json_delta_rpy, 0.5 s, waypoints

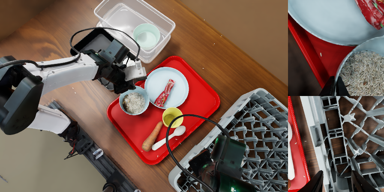R 238 -171 151, 16 -3 -99, -23 -97 0, 33. L 291 199 48, 29 -42 -86, -55 -81 21, 5. Camera 142 4 772, 20 18 -96, 70 -72 1

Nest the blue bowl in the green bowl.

{"right": {"position": {"x": -0.1, "y": 0.1, "z": 0.1}}, "left": {"position": {"x": 2.6, "y": 12.6, "z": 57.8}, "rotation": {"roll": 2.0, "pitch": -0.5, "yaw": -0.3}, "grip": 0.00}}
